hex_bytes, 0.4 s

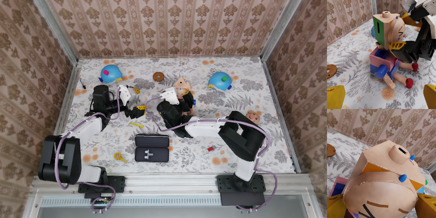R 56 798 525, 22 22 95, 86 -50 -8, 70. L -119 773 485, 86 27 43, 44 1 -90, 82. Camera 958, -2 87 49, 100 3 0

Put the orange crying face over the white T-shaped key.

8017F57F47C27FC7B65548008008008008008001D5
